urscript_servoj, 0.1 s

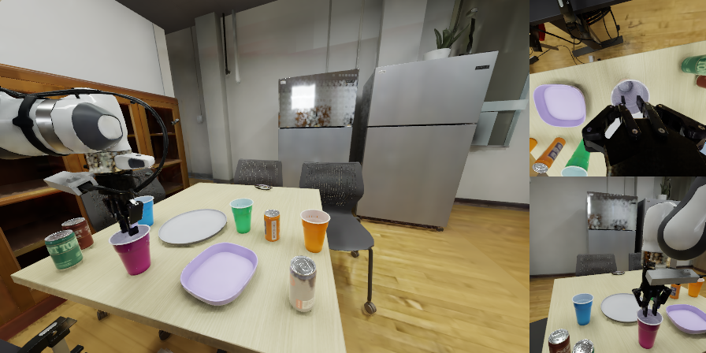R joints 6 12 15 -147 -9 158 37, 415 173 134, -1 0 -100, 18 98 0, 30. Camera 101 -292 388, 94 22 -27, 22 -97 -3
servoj([0.1026, 0.2032, 0.2612, -2.5643, -0.1527, 2.7539, 0.6526])
rq_move(166)

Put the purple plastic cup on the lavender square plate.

servoj([0.1105, 0.2387, 0.2505, -2.5476, -0.1710, 2.7695, 0.6662])
rq_move(165)
